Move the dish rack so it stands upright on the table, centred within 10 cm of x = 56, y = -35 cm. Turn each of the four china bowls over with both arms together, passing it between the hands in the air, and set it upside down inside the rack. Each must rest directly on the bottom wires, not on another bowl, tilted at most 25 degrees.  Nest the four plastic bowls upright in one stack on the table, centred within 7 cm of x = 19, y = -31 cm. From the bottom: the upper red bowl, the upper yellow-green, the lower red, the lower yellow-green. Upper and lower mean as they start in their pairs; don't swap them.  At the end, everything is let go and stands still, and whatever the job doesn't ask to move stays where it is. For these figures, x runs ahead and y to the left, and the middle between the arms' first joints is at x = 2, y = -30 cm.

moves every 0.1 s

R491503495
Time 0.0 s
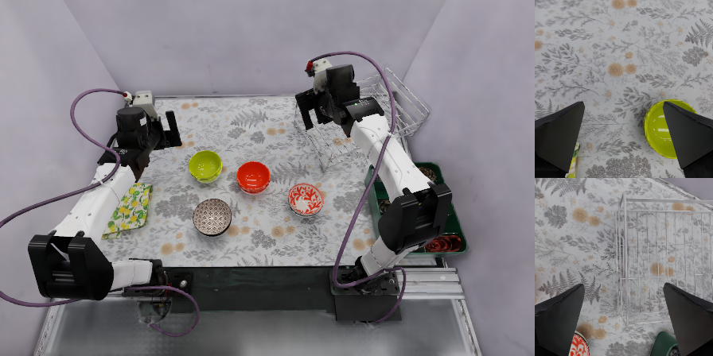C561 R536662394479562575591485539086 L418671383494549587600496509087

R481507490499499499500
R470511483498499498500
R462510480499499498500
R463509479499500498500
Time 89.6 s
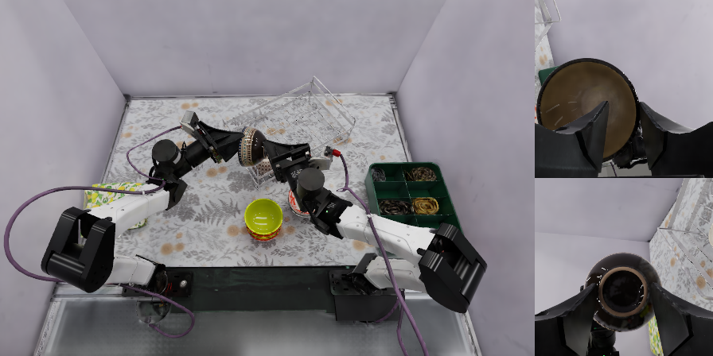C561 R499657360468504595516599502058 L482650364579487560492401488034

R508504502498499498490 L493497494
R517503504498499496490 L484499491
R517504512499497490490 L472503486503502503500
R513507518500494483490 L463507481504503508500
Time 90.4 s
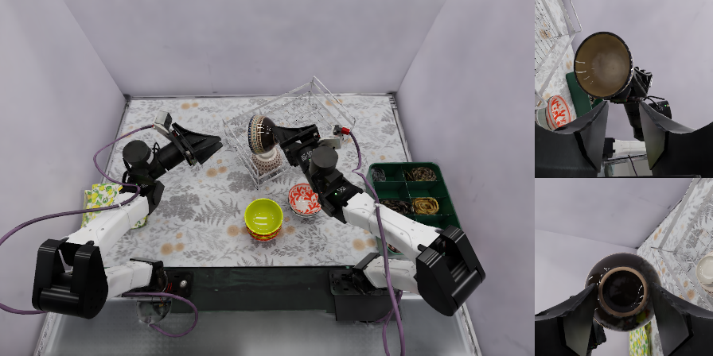C561 R506654371465506593533594506058 L466651361578495562509402481037

R488520524498487469490 L484515485506511527510
R490521524499487469490 L484513484507511527506
R491521525499488469490 L483513483507511527509
R492521524499488469490 L482516483506511527506
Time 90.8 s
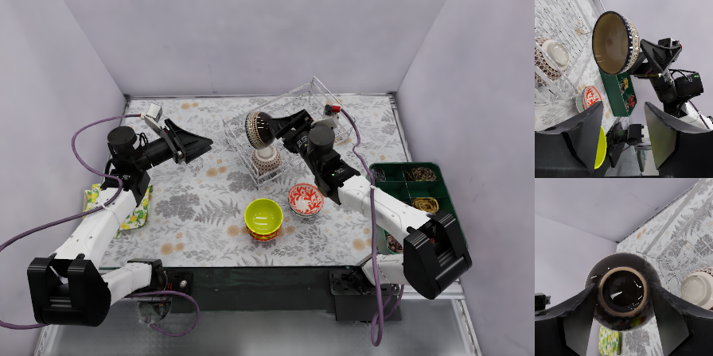C561 R504655379460512591553584512058 L459652360579511560532409474048

R492521524498488469490 L482518482506510526510
R493521524498488469490 L481517482505510526506
R494521524498488470490 L481516482506510525509
R495523524498488469490 L481514483506511525506
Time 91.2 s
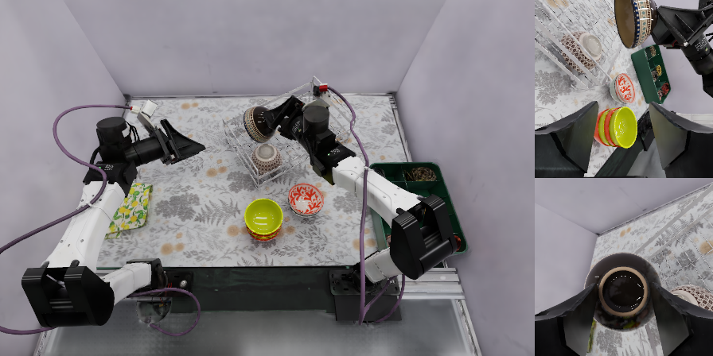C561 R502656388456520588569570519058 L452655358576527559553422467058

R496524523498488469490 L480514484506510525509
R497524523498489469490 L480516486505510525506
R498524523498489469490 L478517488505508525508
R498523523497489470490 L478517489505508525505
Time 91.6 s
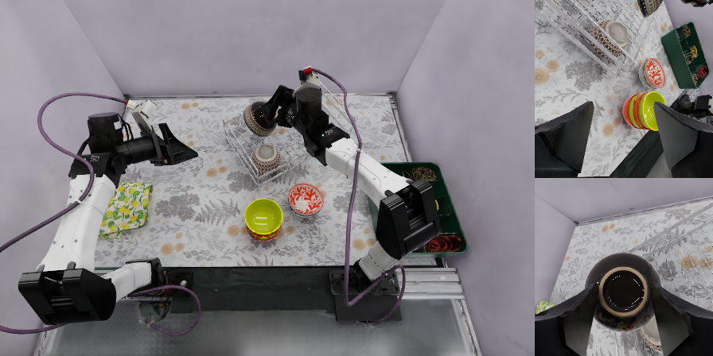C561 R500657396455527585581552526058 L446658356571542557568439459068

R500524523497489470490 L477516489505507524500
R500525522497489469490 L477514490505507524500
R501526521497489469490 L477513492505507524500
R501527520497488469490 L476511493506507524500
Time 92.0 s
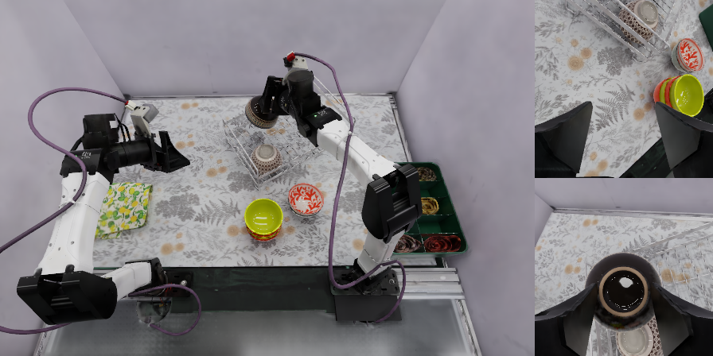C561 R499658405456535583588533533058 L438661354561555557579460454069

R502528520496488469490 L476510494506507524500
R504529520496489469490 L475510494506507524500
R504532520496490472490 L479508494506506522500
R505534518495492476490 L482505495506506518500
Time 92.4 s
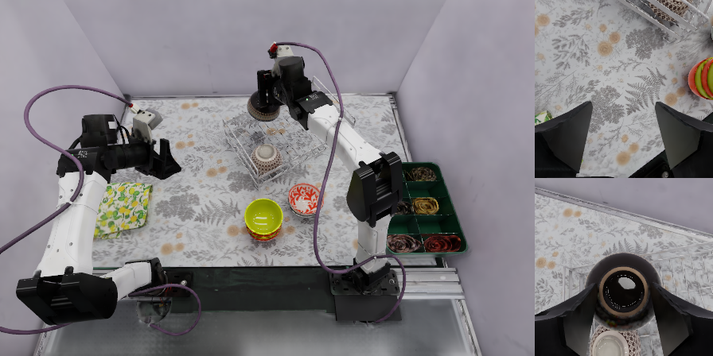C561 R497660414458541581590513541058 L431665353549565558584482449069

R506535515494493480490 L486501496506505515500
R507532511494495483490 L491499496505505511500
R507530505495496487490 L494499497503504507500
R507527500495496490490 L498499497502504505500
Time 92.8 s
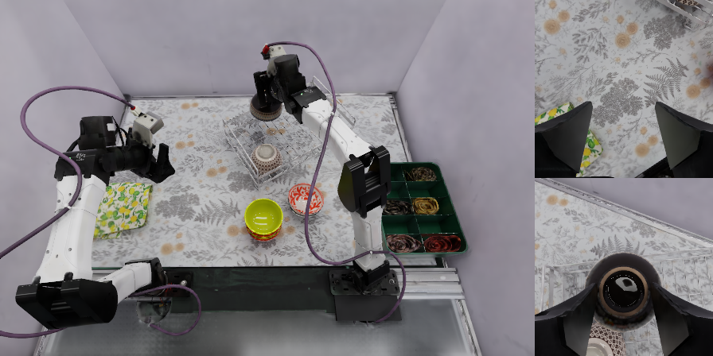C561 R497665418459546579590505544058 L427666352542568560585495447069

R506525498495497492490 L500499498502503503500
R506527498495497493490 L501499498502503502500
R506530499495498493490 L501498498502503501500
R506533499495498493490 L502499498502504501500
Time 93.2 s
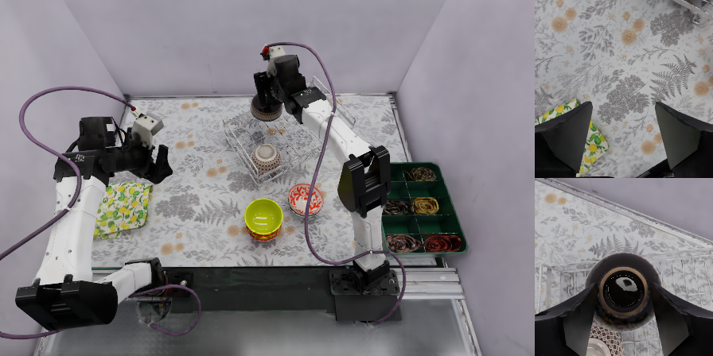C561 R497666418459546579590504544058 L425666352539569561585499447069

R505533499495498493490 L503500498501504501500
R505530499495497493490 L504500498500503500500
R505526499496497494490 L505500497500503499500
R505525499496497494490 L505500497500503498500
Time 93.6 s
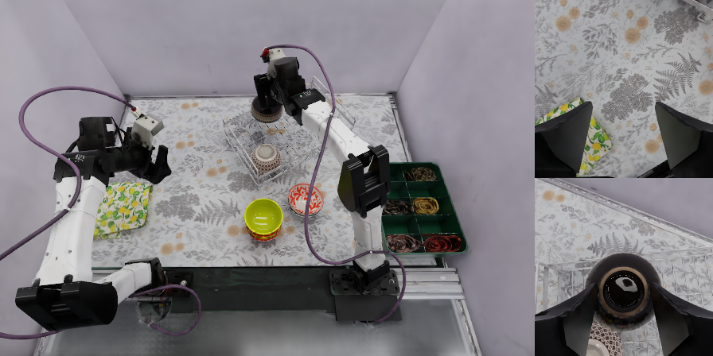C561 R497667418460547579590503544058 L424666352537570561585502447069

R505525498496498494490 L506499497500503498500
R505524497495498494490 L506500497500503498500
R505523497495498494490 L506500498500503497500
R504521497495498494490 L505500498500502497500
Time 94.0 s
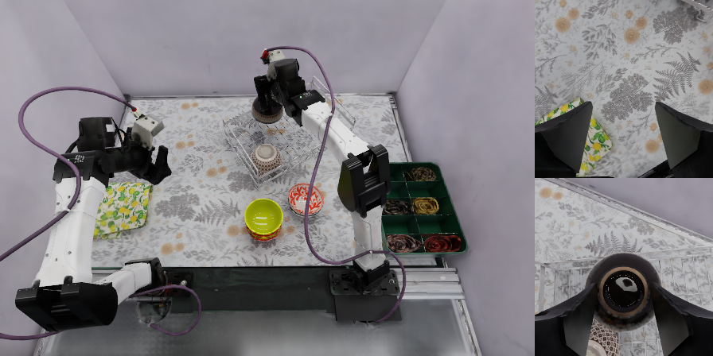C561 R498669419460547578590502545058 L425666352538569561584502446069

R504519497495498495490 L504500499
R503516496496499496490 L503501499
R501510496497499498490 L501502499
R500503497 L500502499
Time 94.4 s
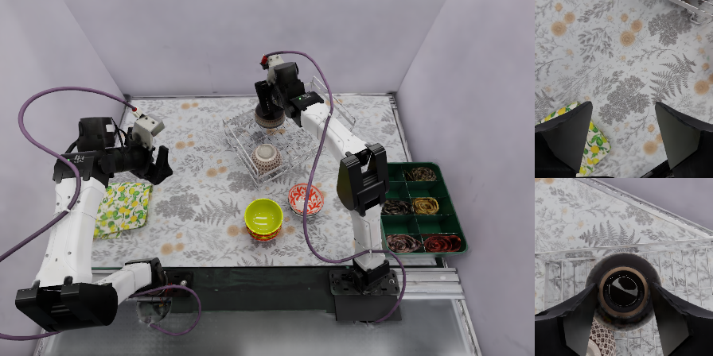C561 R499674418461552576589500546058 L426665352540568561583500444069

R499498499 L500502499
R499496500 L500502500
R499495500
R499496500
R499496500
R499496500
R499496500
R499496500
R499496500
R499496500
R499496500
R499496500
R499496500
R499496500
R500507501
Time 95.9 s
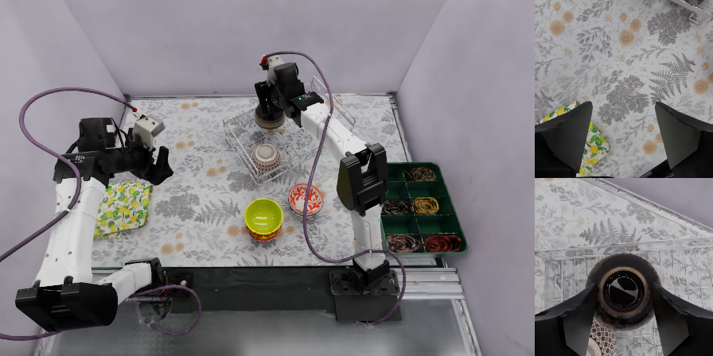C561 R499675418461553576589500546058 L426666351541569560583500444069

R500518501
R500530501
R500532500
R499525502503500501490
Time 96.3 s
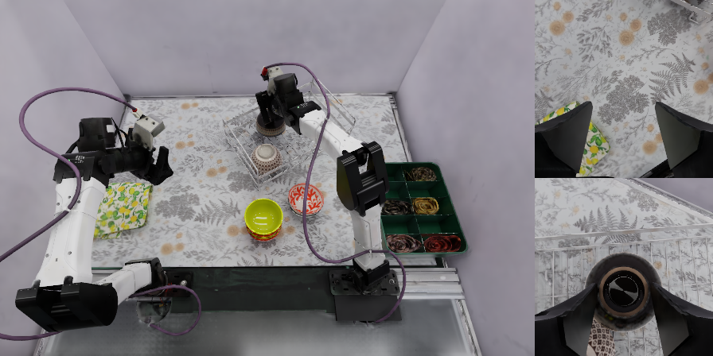C561 R500685416462555574589500546058 L426666351541569560583500444069

R497512505505500502490
R497508506505500502490
R498506506504500502490
R498509505503500501490
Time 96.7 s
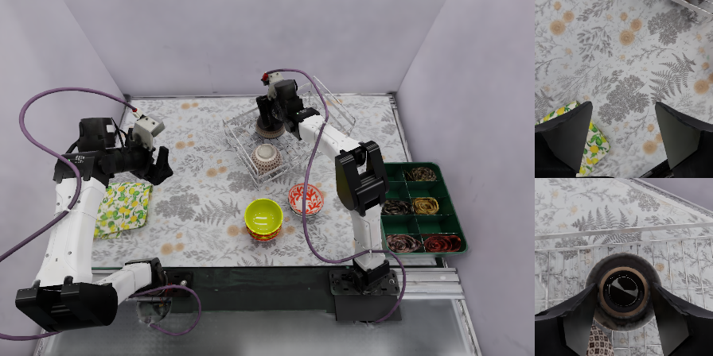C561 R499688417461552576589500546058 L426666351540569560583500444069

R499511503
R499513502
R500515502
R500517502
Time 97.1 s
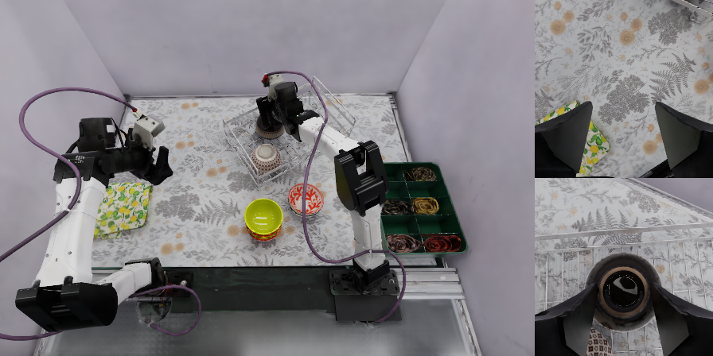C561 R499689417460551577589500546058 L426666351540569560583500444069

R499518501
R499518501
R499517502
R500515502
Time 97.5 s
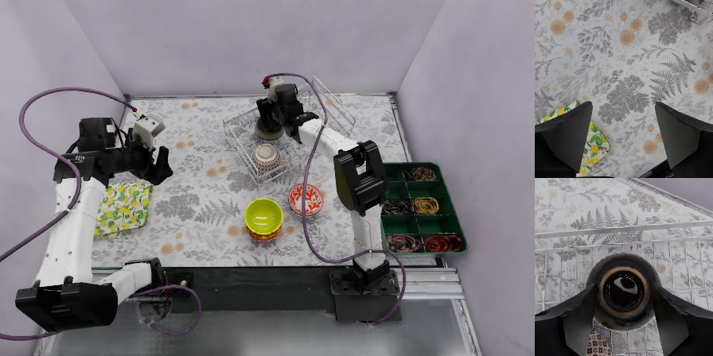C561 R499690417460550577589500546058 L426666351540569560583500445069

R500514502
R500515501
R500515501
R500515501
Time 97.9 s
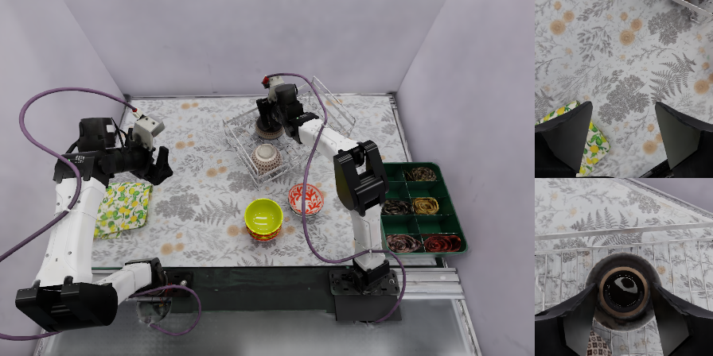C561 R499691418460550577589500546058 L426666351540569560583500445069

R500515501
R501511500
R501505500
hold
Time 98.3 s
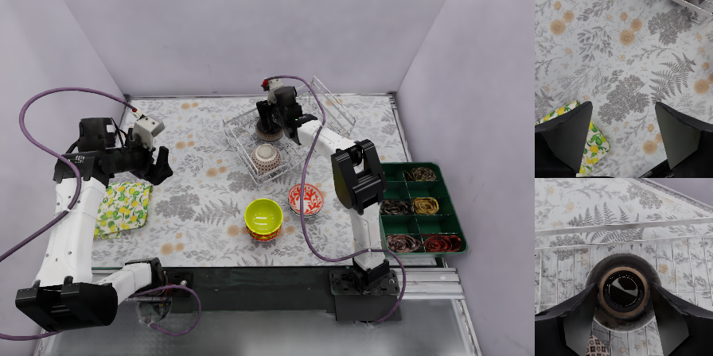C561 R499694418460551577589500546058 L426666351540569560583500445069

hold
R500501499500500500516
R500501499500500500516
R501501499500500500515
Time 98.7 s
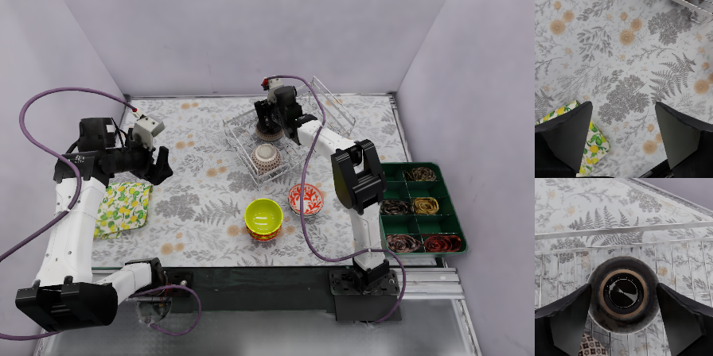C561 R498693419460549578589500546072 L426666351540569560583500445069

R502504497
R502506495497500498500
R502506495497500498500
R502505496497500498500
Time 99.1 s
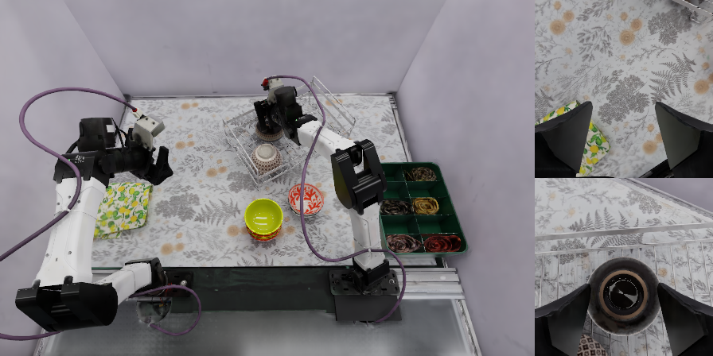C561 R498693419460549578589500546073 L426666351540569560583500445069

R504494494497500498500 L510502498500501501500
R504483492 L520503497500503502500
R511470486498501499500 L533506494500504503500
R516455482500502500500 L539505493500504504500
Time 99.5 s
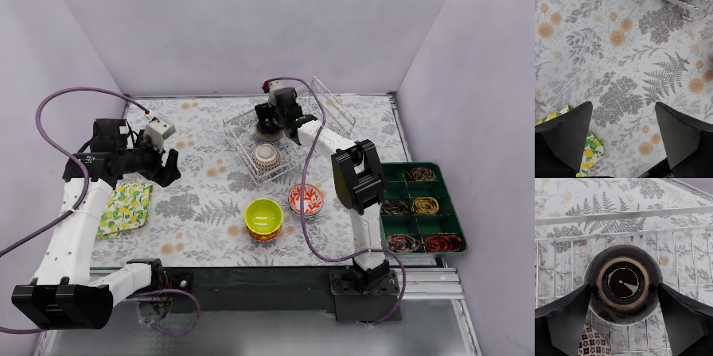C561 R500695416462555575589500546073 L433668350542571556580500440069

R519444481502503501500 L536503494501502504500
R527449477501505502500 L535502495502501504500
R535465474499507501500 L534503496502500503500
R541482471496508499500 L536504496502500503500
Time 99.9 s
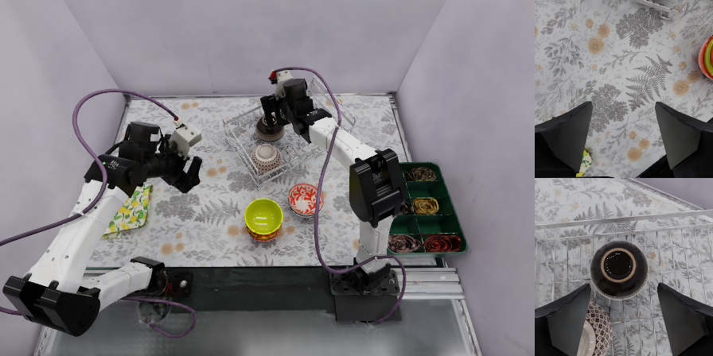C561 R506680409463552577590500544073 L447670347543573553575503434069

R543490470494509499500 L537504497502500503496
R541488470495509499500 L538505499502499504500
R541485470496509500500 L538506499501499504500
R541485469497509500500 L539506499502499504493
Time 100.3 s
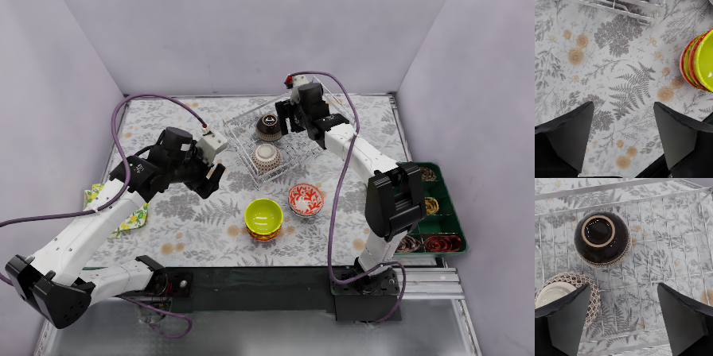C561 R518678400469556576592500538073 L460674344543576549571505430065

R542485469497509501500 L539503500502500503493
R542487469496509501500 L540499502504500503495
R541489469496509500500 L541495503504500502493
R540491469495509500500 L543491504505500501494
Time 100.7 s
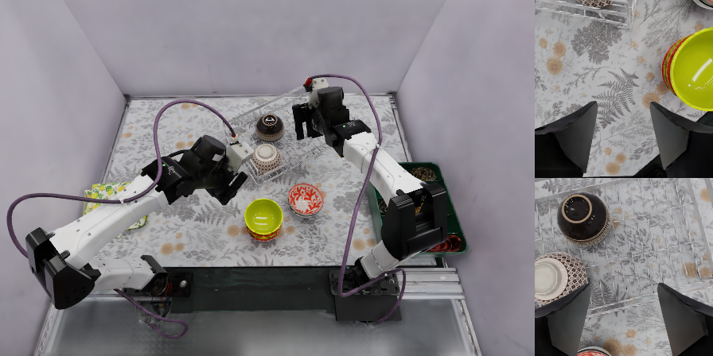C561 R531673391475558577595500531073 L473679341541579545567507426056

R539492468495509500500 L545490504505501500495
R528495477496507500500 L531489505505499499500
R529496476495507500500 L531490504505500500493
R530497475495507500500 L533490503505500500493
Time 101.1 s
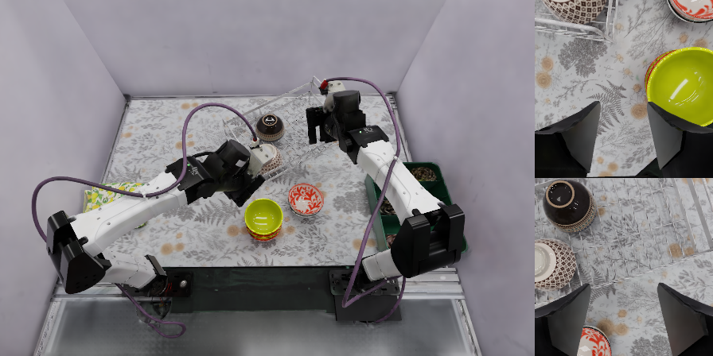C561 R540671384480560578597500525073 L483680340540580544565509424050

R537498469494508500500 L542490502505502500495
R528497475495506500500 L533491501504502500500
R526495475496505500500 L532493502503501500494
R527496474495505500500 L533491502504501500494
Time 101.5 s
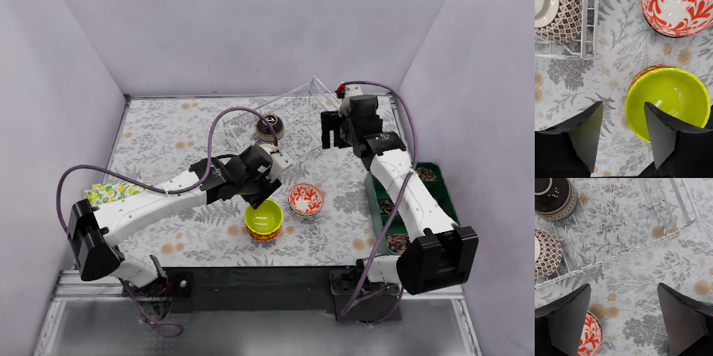C561 R549668378485562577598500518073 L494682339540581543561511422044

R534498469494506500500 L543491500504502501495
R527498475495504500500 L532493498503502501500
R525497474495503500500 L531495498502502502500
R524499473494502499500 L529495498502501502500
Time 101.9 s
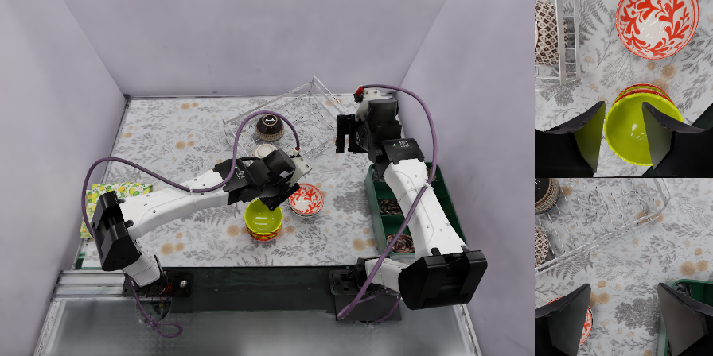C561 R558666371491563577599501511073 L506683338541581542557513419041

R531500468493504499500 L538494498502502503500
R524499474495503499500 L528496497502502503500
R523498473495502499500 L527499494501503504500
R524500473494501499500 L526499495501502504500
